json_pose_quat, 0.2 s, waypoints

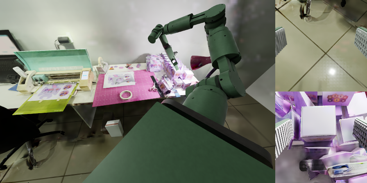R 323 -814 157, -40 -39 -83, -70 72 0, 77. L 605 435 -214, 72 2 -69, 0 -100 -3, 85. Base. Head -49 46. Camera 92 -42 581, 47 -53 -70, -76 -65 -1
{"right": {"position": [0.323, -0.814, 0.157], "rotation": [0.272, 0.360, -0.886, 0.110], "gripper": 0.077}, "left": {"position": [0.605, 0.435, -0.214], "rotation": [0.014, -0.920, 0.004, -0.391], "gripper": 0.085}, "base": [0.000, 0.000, 0.000], "head": [-0.853, 0.798]}

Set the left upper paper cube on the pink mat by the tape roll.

{"right": {"position": [0.322, -0.815, 0.157], "rotation": [0.272, 0.358, -0.886, 0.109], "gripper": 0.079}, "base": [0.000, 0.000, -0.001], "head": [-0.851, 0.798]}
